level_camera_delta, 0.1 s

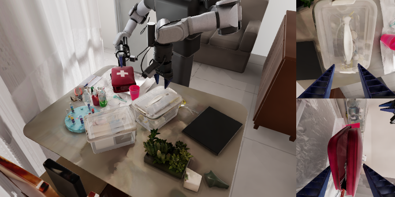R -176 753 1210, 19 23 -96, 4 -97 -22, 72. L 70 601 828, -2 100 -1, -69 -1 73, 53. Camera 818, 0 64 77, 100 -1 0

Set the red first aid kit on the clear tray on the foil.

R500498491513500504518 L492503498501498497497
